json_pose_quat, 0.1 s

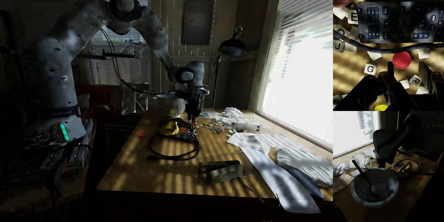R 649 -2 32, -2 1 -100, 0 100 1, 42. Camera 182 -676 324, 38 88 -28, 92 -40 2
{"arm": {"position": [0.649, -0.002, 0.032], "rotation": [0.012, 0.002, -1.000, -0.003], "gripper": 0.042}}

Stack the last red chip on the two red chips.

{"arm": {"position": [0.648, -0.005, 0.019], "rotation": [-0.003, 0.001, -1.000, 0.001]}}
